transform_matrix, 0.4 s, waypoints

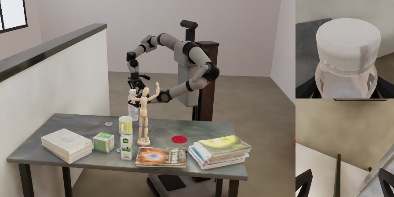R 304 -174 135, 0 3 -100, -1 100 3, 89. L 405 84 164, 62 -73 -29, -76 -65 1, 56. Camera 921 1758 819, -32 -88 -34, -94 35 0
right matrix: -1.000 -0.010 0.002 0.304 -0.009 0.999 0.033 -0.174 -0.002 0.033 -0.999 0.135; gripper: 0.089
left matrix: 0.194 -0.757 0.624 0.405 -0.217 -0.653 -0.725 0.084 0.957 0.006 -0.291 0.164; gripper: 0.056

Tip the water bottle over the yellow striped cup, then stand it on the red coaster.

left matrix: 0.190 -0.759 0.623 0.405 -0.213 -0.651 -0.728 0.082 0.958 0.006 -0.285 0.168; gripper: 0.016
